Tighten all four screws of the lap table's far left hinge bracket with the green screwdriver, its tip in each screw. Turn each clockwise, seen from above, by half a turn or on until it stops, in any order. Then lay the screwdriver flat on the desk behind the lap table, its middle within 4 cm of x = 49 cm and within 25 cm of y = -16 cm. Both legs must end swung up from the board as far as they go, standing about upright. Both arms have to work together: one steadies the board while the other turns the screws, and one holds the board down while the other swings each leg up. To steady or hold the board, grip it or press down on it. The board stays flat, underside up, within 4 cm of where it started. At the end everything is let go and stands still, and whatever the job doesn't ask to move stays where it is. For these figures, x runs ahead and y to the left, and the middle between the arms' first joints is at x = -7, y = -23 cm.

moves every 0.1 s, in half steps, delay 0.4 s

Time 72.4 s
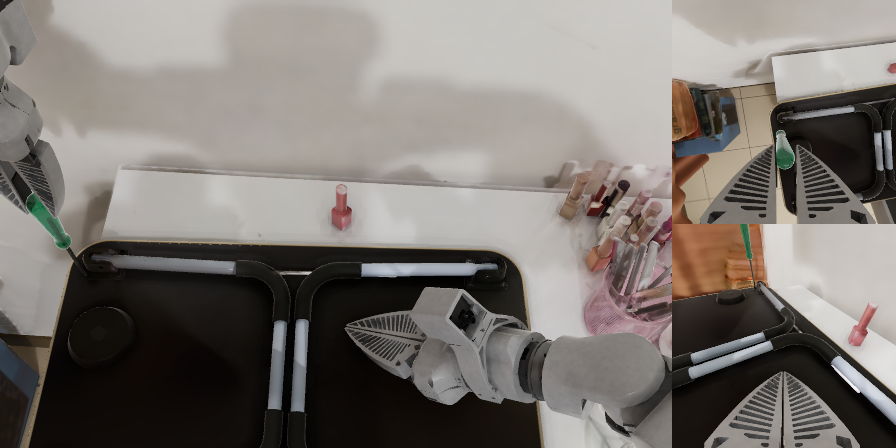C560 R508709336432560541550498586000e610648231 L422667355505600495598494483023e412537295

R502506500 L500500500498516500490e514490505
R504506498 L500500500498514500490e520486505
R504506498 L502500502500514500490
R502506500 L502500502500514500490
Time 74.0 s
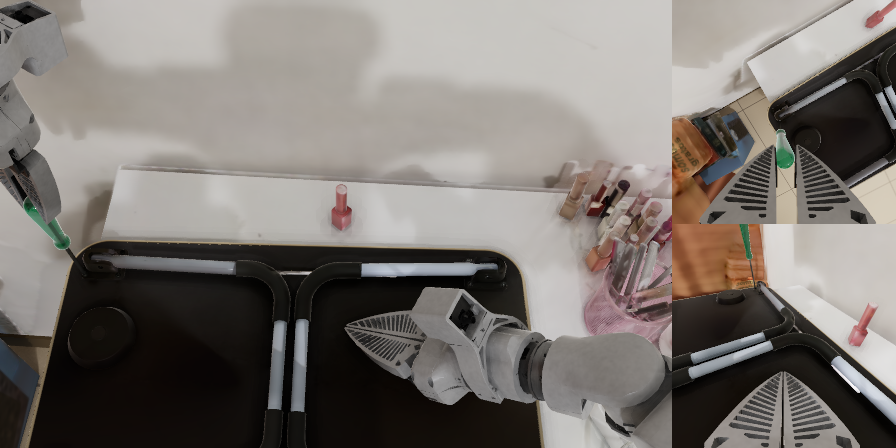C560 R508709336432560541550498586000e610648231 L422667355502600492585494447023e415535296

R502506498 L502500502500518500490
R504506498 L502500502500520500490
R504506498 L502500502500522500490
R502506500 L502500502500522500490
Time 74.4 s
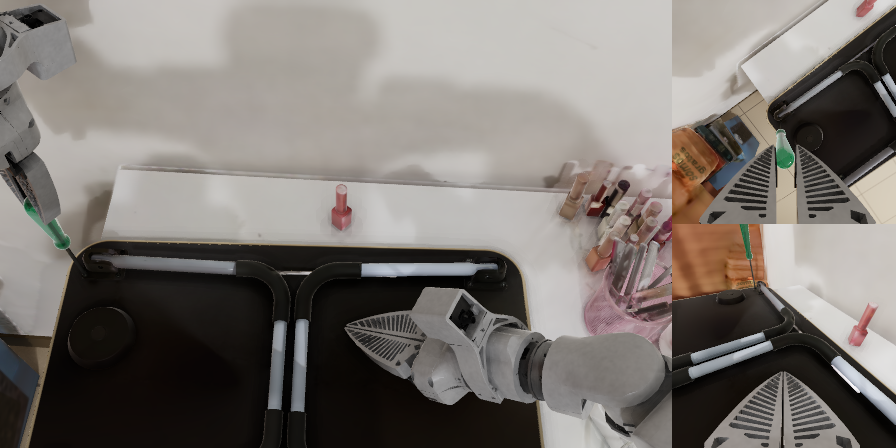C560 R508709336432560541550498586000e610648231 L423667355500600492578495437023e416533296

R502506500 L502500502500522500490e486506493
R504506498 L502500502500522500490e480510493
R504506498 L502502500500522500490
R502506498 L502500502500524500490
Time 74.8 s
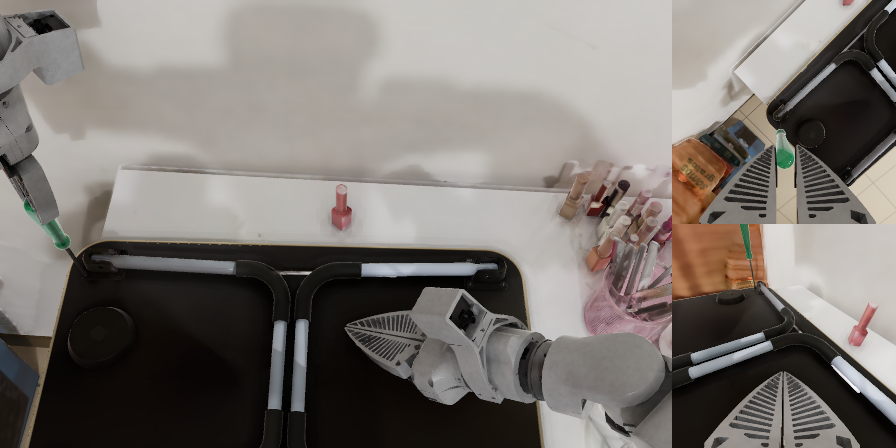C560 R508709336432560541550498586000e610648231 L423667355499600492569495427023e416532295

R502506498 L504500502500526500490
R504506498 L504500502500528500490e486506493
R504506498 L502500502500528500490e479510491
R502506498 L502502500500528500490
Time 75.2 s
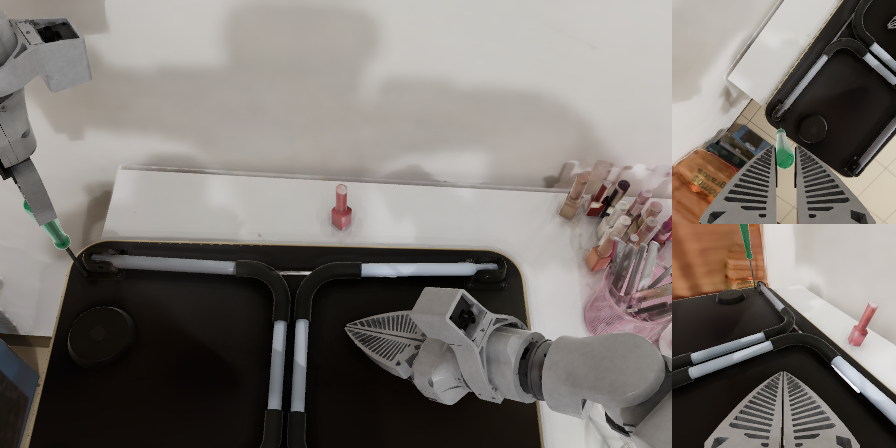C560 R508709336432560541550498586000e610648231 L423667355497600492557495418023e414533294

R502506500 L504500502500530500490
R504506500 L504500502500530500490
R504506498 L502500500500530500490e483508491
R502506498 L502500500500532500490e477512491
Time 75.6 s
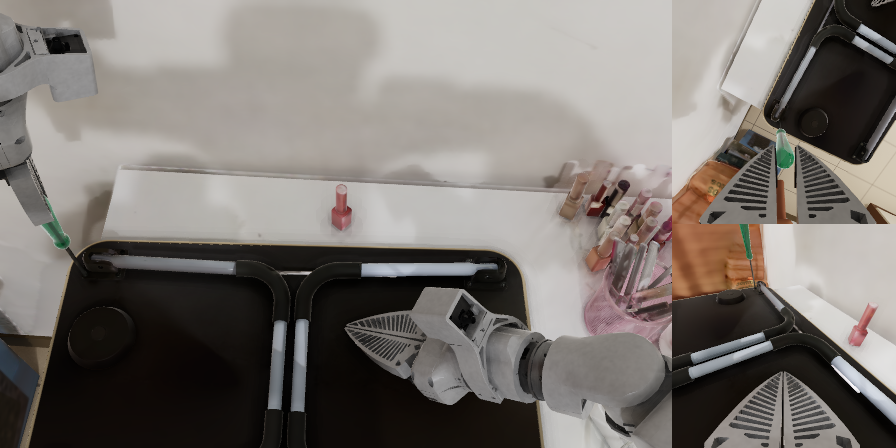C560 R508709336432560541550498586000e610648231 L424667355495600492541495409023e413534293

R502506498 L504500500498530500490
R504506498 L504500500498532500490
R504506498 L502500500498532500490
R502506498 L502500500500532500490e483508491
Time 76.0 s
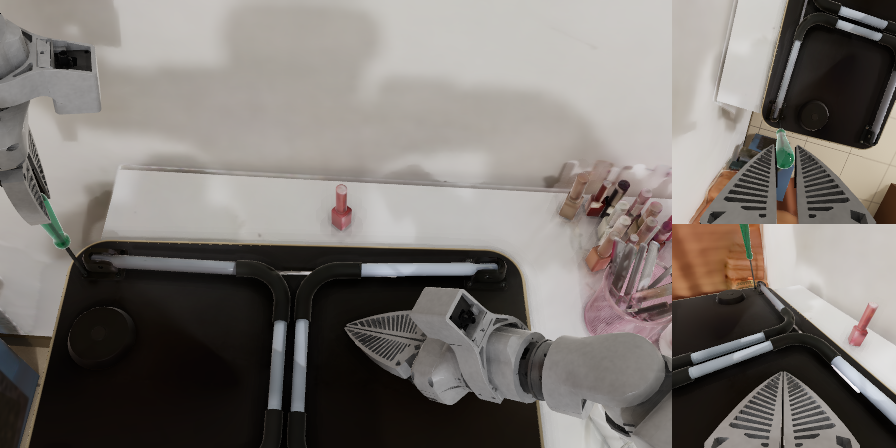C560 R508709336432560541550498586000e610648231 L424667355492599493522495403023e411533292

R502506498 L502500500500534500490e481510489
R504506498 L502500498498534500490
R504506498 L502500498498520500490
R502506500 L502500500500508500490
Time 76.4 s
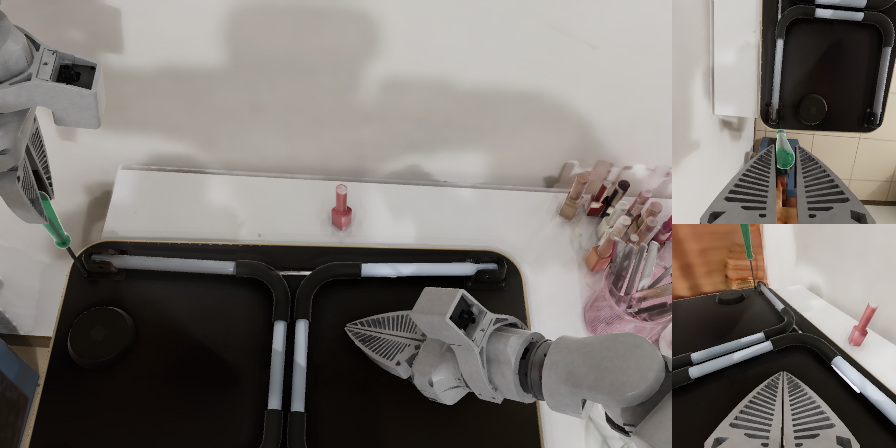C560 R508709336432560541550498586000e610648231 L424667355490599494501494400023e410534291

R502506498
R504506498
R504506500
R502504500
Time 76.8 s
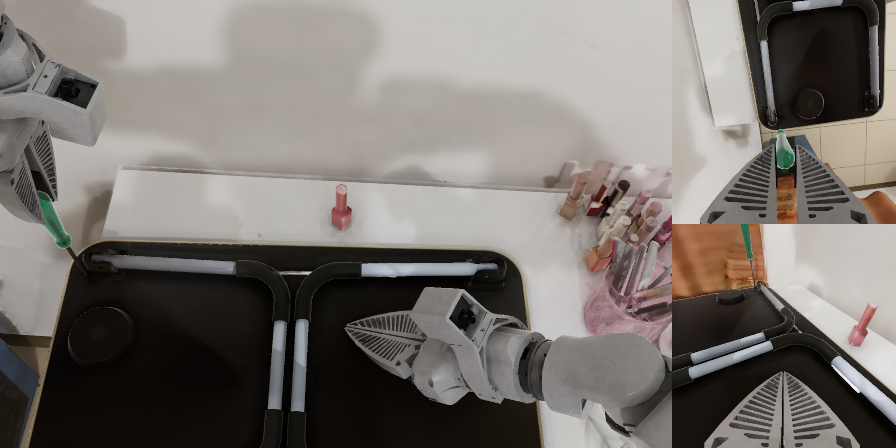C560 R508709336432560541550498586000e610648231 L425667354489599495485494401023e408535289

R502504498
R502506498
R502506498
R502504500
R502504500
R504506498
R504506498
R502504500
R502504498 L498500500500514500490
R502506498 L498500500500528502490
R502506500 L498500500498534502490
R502504500 L498500500498534502490
R504506498 L498500500500532502490e485510491
R504506498 L498500500500532502490e481512489
R502504500 L500500498498534500490
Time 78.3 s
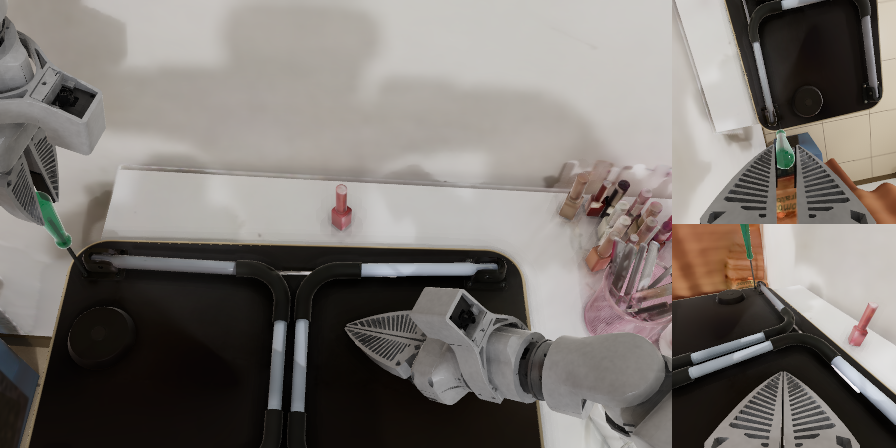C560 R508709336432560541550498586000e610648231 L425667354488599497473494404023e407535289

R502504498 L500500498498534500490
R502506498 L498500498498532500490
R502506500 L498500500498532500490
R502504500 L498500500498534502490
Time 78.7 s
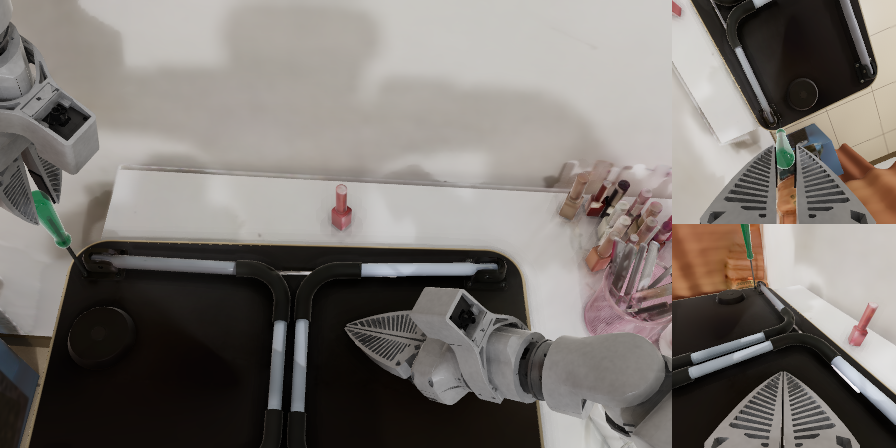C560 R508709336432560541550498586000e610648231 L425667354487599499453493412023e405536287

R504506498 L498500498500534502490
R504506498 L498500498500532502490e485512491
R502504500 L498500500500532502490e484514493
R502504498 L498500500498532502490
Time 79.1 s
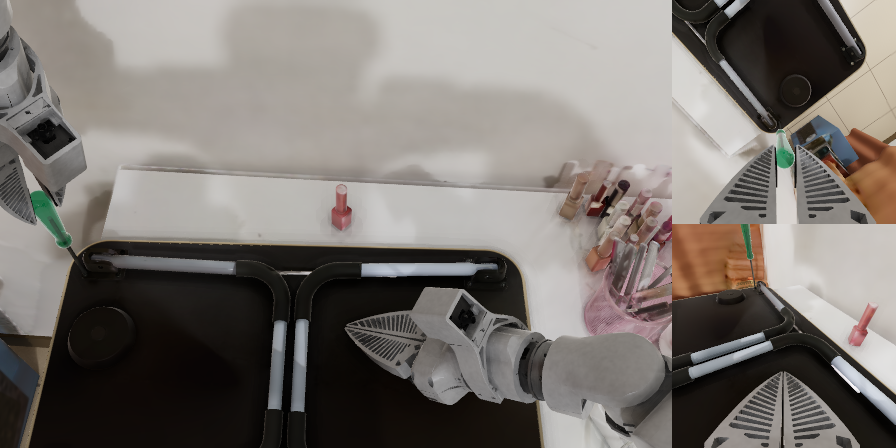C560 R508709336432560541550498586000e610648231 L426667353486599501434492425023e404536286

R502506498 L496500500498532500490
R502506500 L496500500498532500490
R502504500 L498500500500532502490
R504506498 L498500500500532502490e488514497
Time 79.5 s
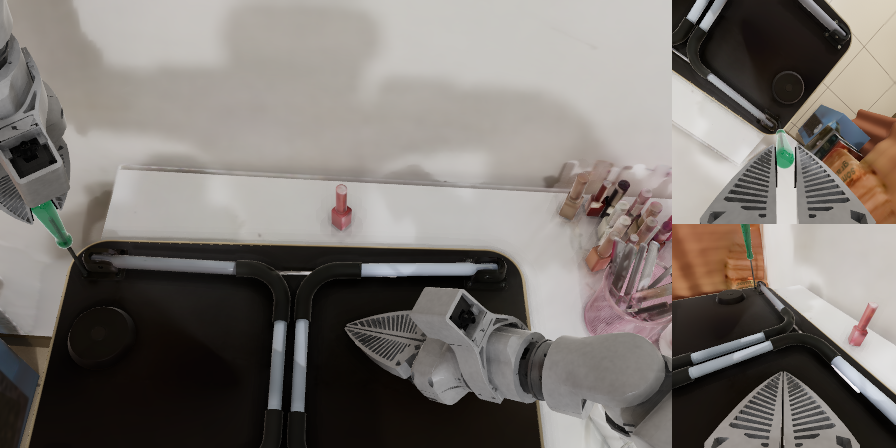C560 R508709336432560541550498586000e610648231 L426667353486599504421491439023e402537285

R504506498 L498500500498532502490e486518497
R502504500 L498502498498530502490
R502504498 L496502498498528502490
R502506498 L496500500498528502490
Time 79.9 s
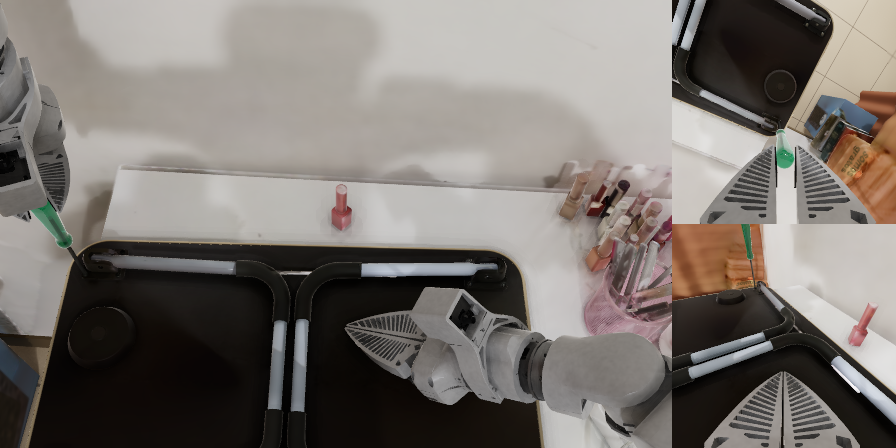C560 R508709336432560541550498586000e610648231 L426667352486599507409490460023e402538285

R502506500 L496500500498528502490
R502504500 L496500500500528502490e486516495
R504504498 L496500500500528502490e484520495
R504506498 L496502498498526500490
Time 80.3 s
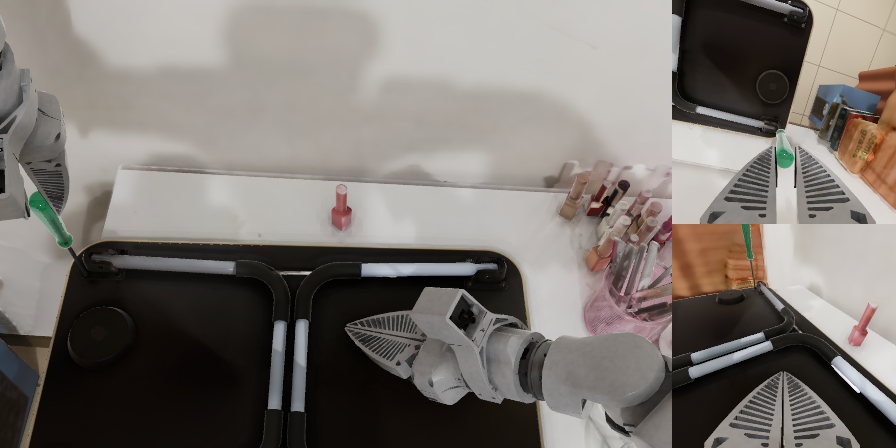C560 R508709336432560541550498586000e610648231 L426667352487599509403489479023e400540285

R502506500 L496502496498526502490
R502504498 L496502498498524502490
R502504498 L496500500500524502490
R502506500 L494500498500524502490
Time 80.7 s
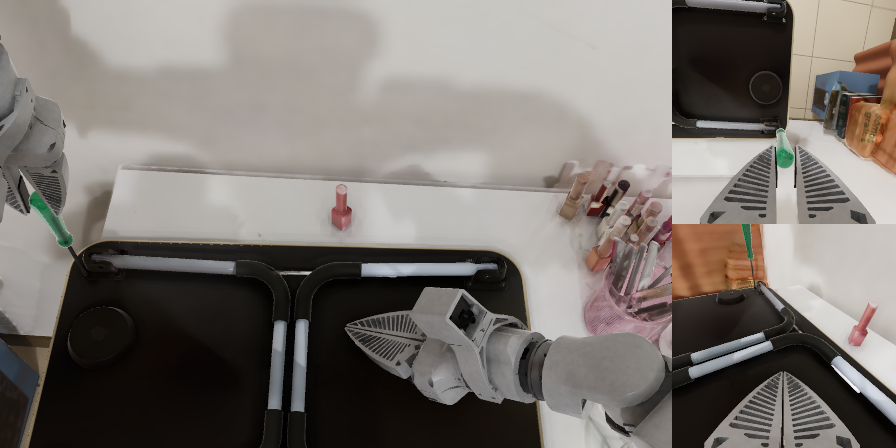C560 R508709336432560541550498586000e610648231 L425667352488599511401488498023e398542284

R502506500 L494500498498522502490
R504506498 L496500500498522502490
R504506498 L496502498498522502490
R502504500 L494502498500520502490
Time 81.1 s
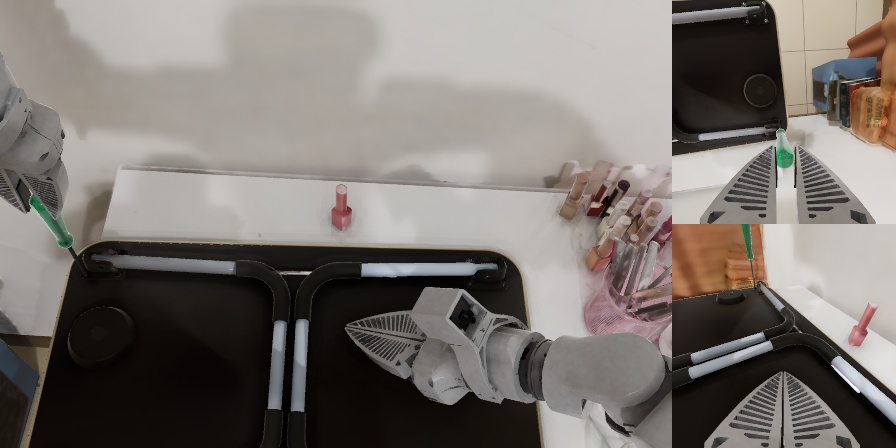C560 R508709336432560541550498586000e610648231 L425667351490599512402488515023e397544284

R502504498 L494500498500520502490
R502506498 L494500498498518502490e504492500
R502506500 L494502498498516502490e508486502
R502504500 L494500498500516502490
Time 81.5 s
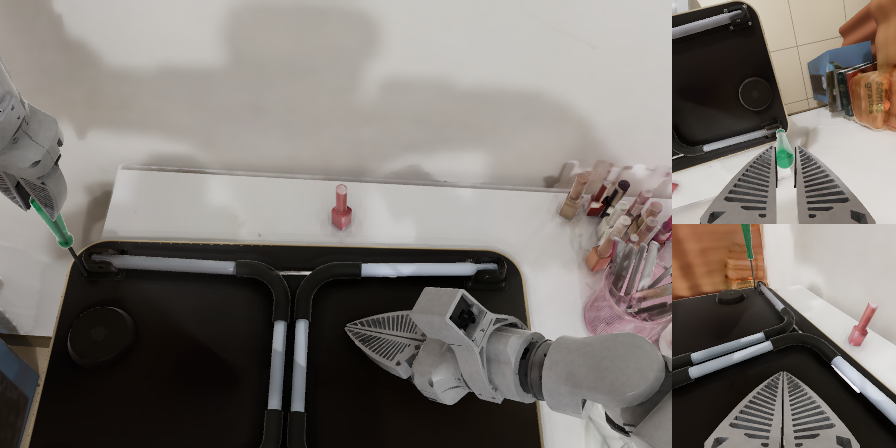C560 R508709336432560541550498586000e610648231 L425667351491599513405488528023e397545284

R504506498 L494500498500514502490
R504506498 L494500498498510502490e508486500
R502504498 L494500498498510502490e514478501
R502504498 L494498498500508502490
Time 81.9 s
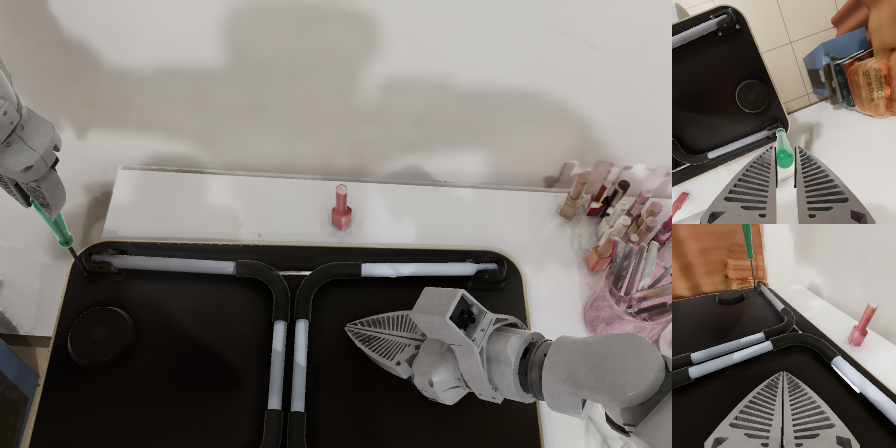C560 R508709336432560541550498586000e610648231 L425667352493599514409488539023e397544284

R502506500 L494500498500506502490
R502506500 L494500498
R502504498 L494500498e508488502
R504506498 L494500498e508488502
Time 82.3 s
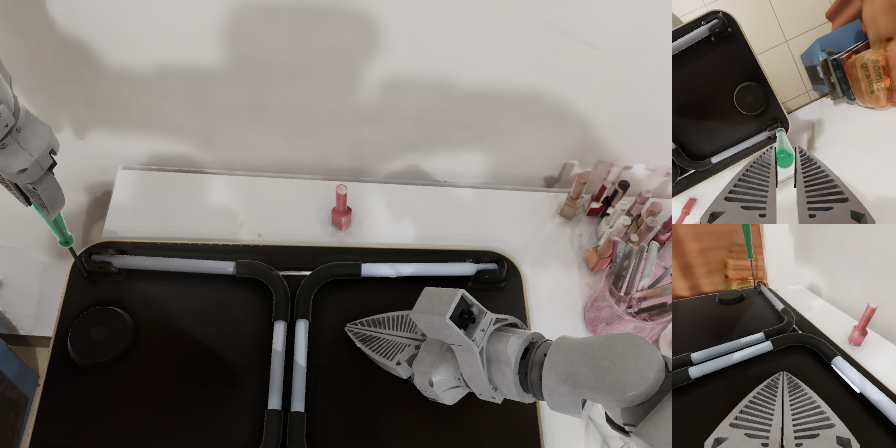C560 R508709336432560541550498586000e610648231 L425667351494599514413488547023e397542283

R504506498 L494498500
R502504498 L494500498
R502504500 L494500498
R502506500 L496500500
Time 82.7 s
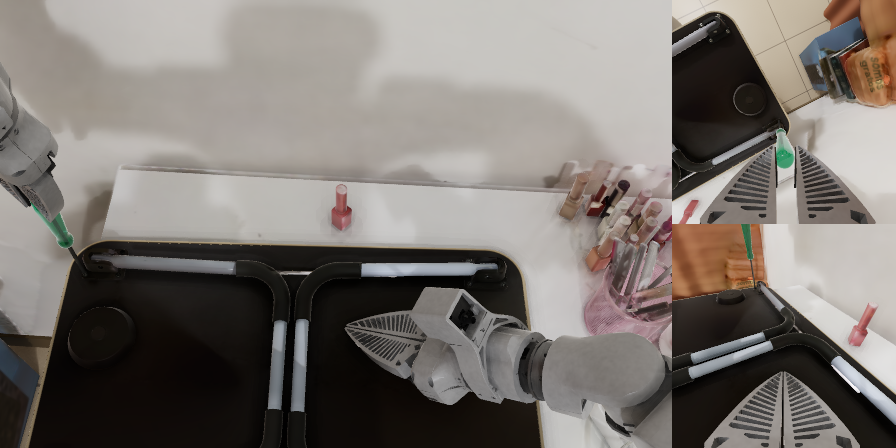C560 R508709336432560541550498586000e610648231 L424667351494599514413488549023e398542283

R502506498 L496500500
R504506498 L494500498
R504506500 L494500498
R502504500 L496500500
R502504498 L496500500
R502506498 L494500500
R502506498 L494490500
R502504500 L496480498
R502504500 L496464500
R502506498 L496452504e521458489
R504506498 L497450510502482502490e540444498
R502504498 L497450520504466504490
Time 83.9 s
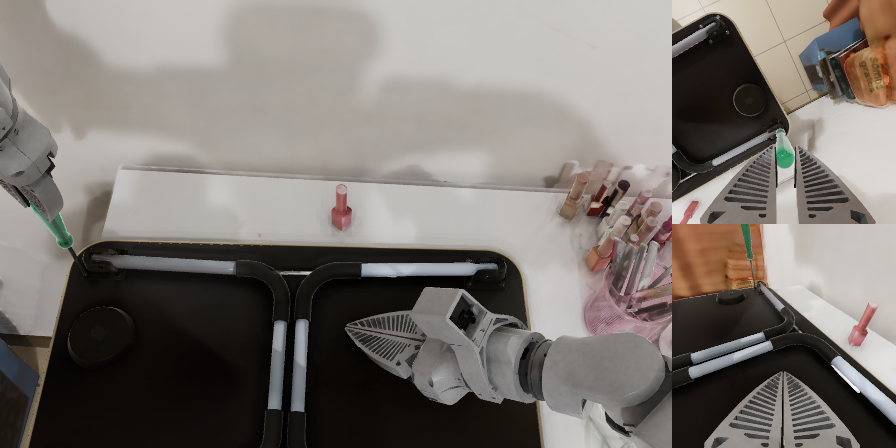C560 R508709336432560541550498586000e610648231 L424667351494599514414487549023e398541283

R502504498 L490464531506456506490
R502506500 L488482527504452506490
R502506500 L487488525504446506490
R502504498 L487490523506442506490e517494513
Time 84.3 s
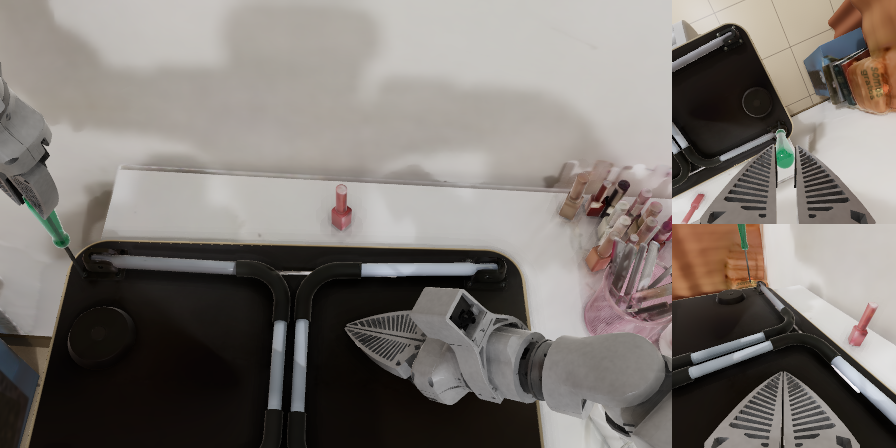C560 R508709336432560541550498586000e610648231 L426660349494599511410489542023e403534282

R504506498 L487490523506434506490e500506508
R502506498 L493498514504428504490
R502504498 L491500513504422504490
R502504500 L489498511504420506490e500504506
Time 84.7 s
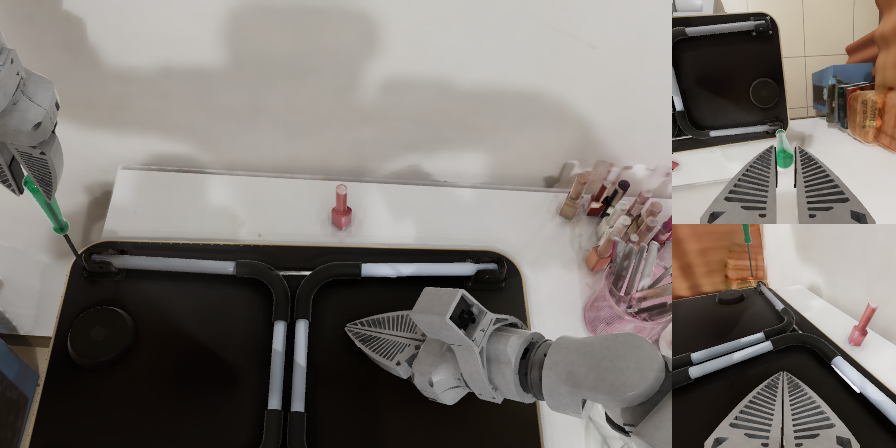C560 R508709336432560541550498586000e610648231 L426657352488599509401488507023e412527286

R502506500 L489496511506416506490e494510506
R502506498 L494502504506410502490
R504506498 L492500506504408502490
R504506498 L492496508504408502490
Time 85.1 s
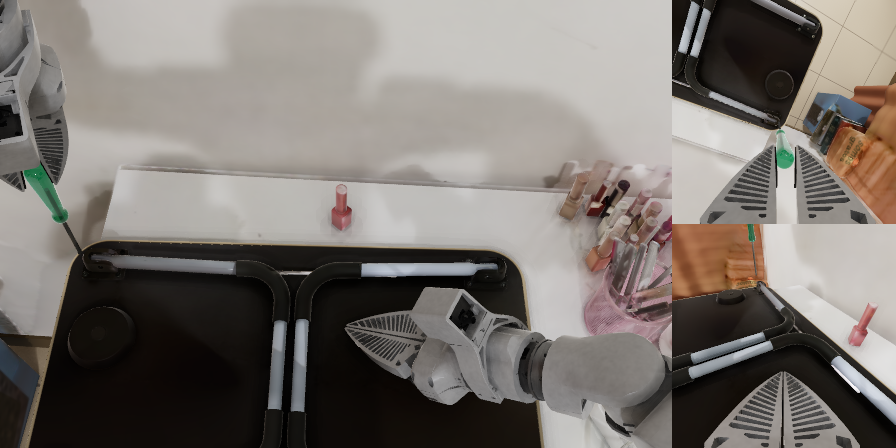C560 R508709336432560541550498586000e610648231 L427657356484599504411487457023e414527288

R502504498 L488498509506408504490
R502504500 L488498509506406504490
R502506500 L491498511506406504490
R502506498 L489498511504408504490
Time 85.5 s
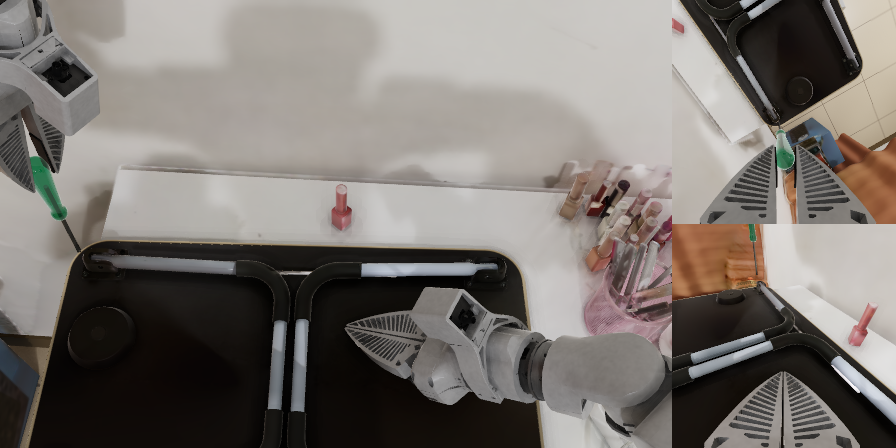C560 R508709336432560541550498586000e610648231 L427657357484599497447488416023e415528290

R504506498 L488500509504412502490
R504504498 L488500509504414502490e495526522
R502504500 L488500505504418502490
R502506500 L486506501502422500490
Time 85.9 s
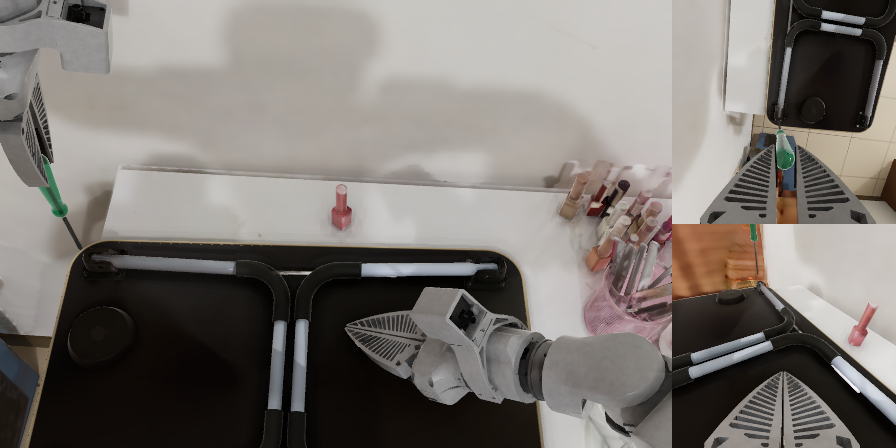C560 R508709336432560541550498586000e610648231 L427657360489599490518491402023e419530295

R502506498 L486506501502432500490
R502506498 L486506501502440500490e511506513
R502504500 L486506501500450500490e529490510
R502504498 L487494517506454502490
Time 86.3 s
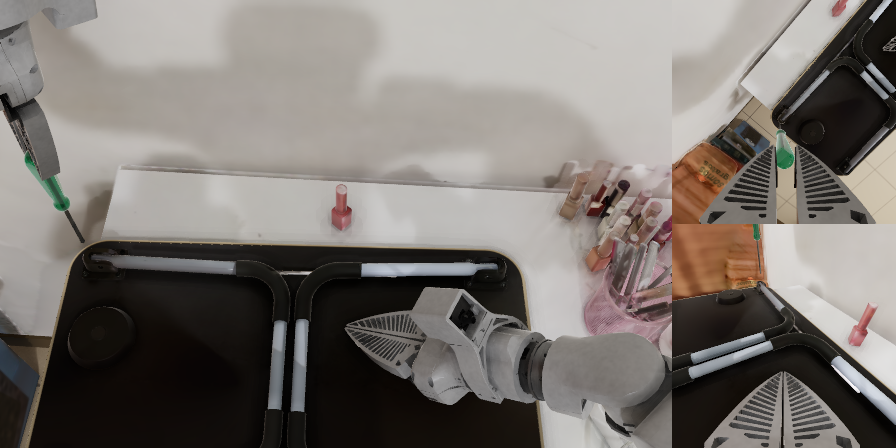C560 R508709336432560541550498586000e610648231 L426656362496599489564494423023e419533299

R504506498 L491490523508460502490
R502506500 L487494511504462502490e526486504
R502504500 L487504515502478502490e533488510
R502504498 L494506528506494504490
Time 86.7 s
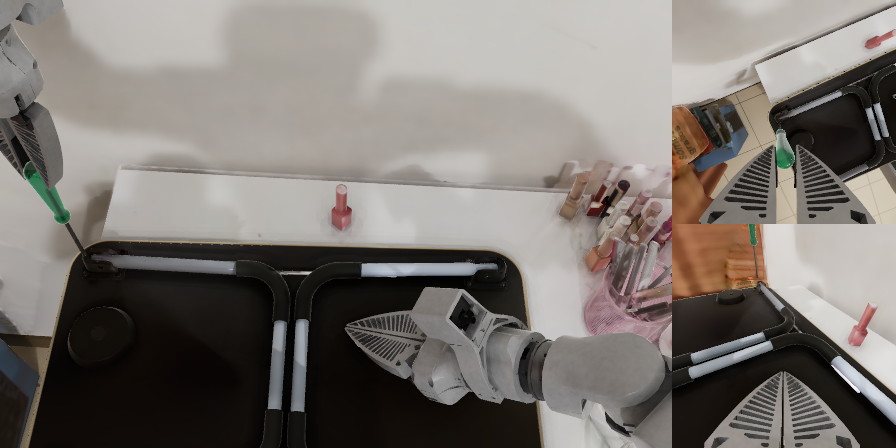C560 R508709336432560541550498586000e610648231 L424659360504599488592492461023e420537302

R504506498 L499518516
R502506498 L496524506
R502504498 L498522502
R502504500 L498520500
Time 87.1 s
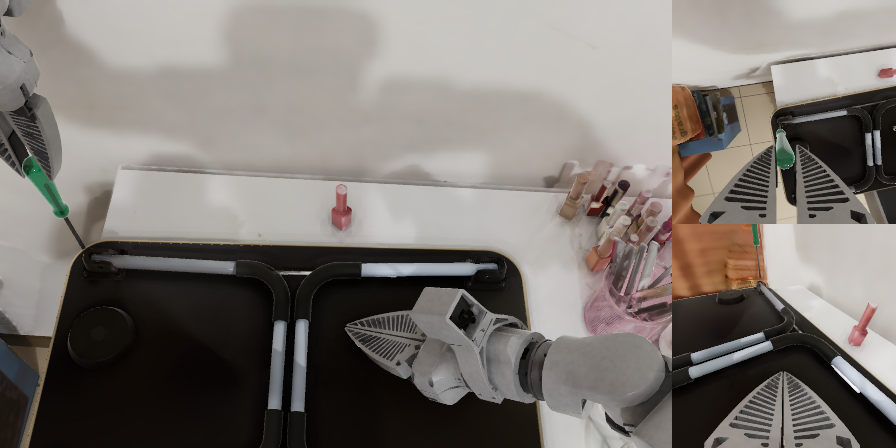C560 R508709336432560541550498586000e610648231 L423660362506599491598493480023e424536303

R502506500 L496514500
R502506498 L496508500
R504506498 L496504500
R504504498 L496502500
